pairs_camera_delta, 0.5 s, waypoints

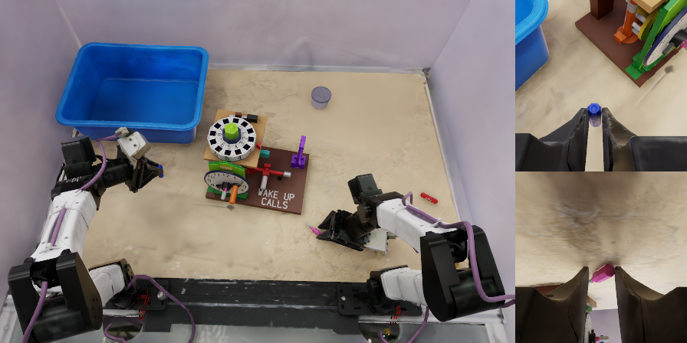R 176 164 994, -31 43 85, -26 82 -51, 24. L -250 -9 927, 72 -30 62, 61 70 -36, 13. Camera 963, 2 -47 -88

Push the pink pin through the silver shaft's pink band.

R: position x=-1 y=-7 z=+0 rotation rx=+0.6 ry=-0.6 rz=+0.1 grip=-1 | L: position x=+0 y=+0 z=+0 rotation rx=-0.1 ry=+0.0 rz=-0.1 grip=-13
